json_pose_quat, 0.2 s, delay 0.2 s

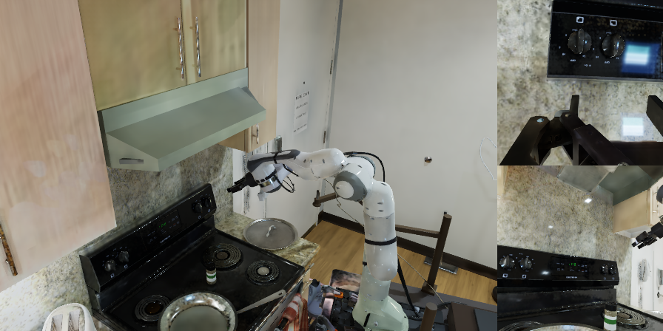R 707 -238 426, 84 -11 -54, 13 99 0, 69. Camera 81 1318 1340, 30 -85 -43, -94 -33 0
{"arm": {"position": [0.707, -0.238, 0.426], "rotation": [0.481, 0.055, 0.874, -0.032], "gripper": 0.069}}

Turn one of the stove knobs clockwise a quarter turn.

{"arm": {"position": [0.812, -0.207, 0.330], "rotation": [0.465, 0.114, 0.876, -0.062], "gripper": 0.070}}
